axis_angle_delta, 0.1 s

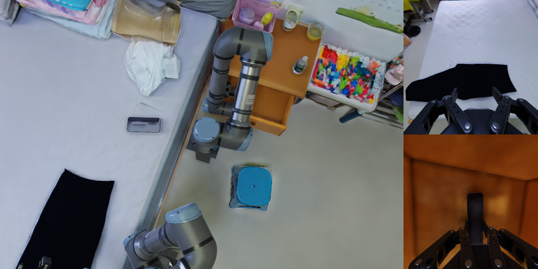R -91 -695 -185, 3 -30 -95, 8 -95 30, 38. L 382 410 416, 48 0 -88, -1 -100 0, 88. Camera -100 10 1718, 7 -21 -98, -94 -33 0

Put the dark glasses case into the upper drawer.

right position: 0.0 0.0 -0.1; gripper: 5.2
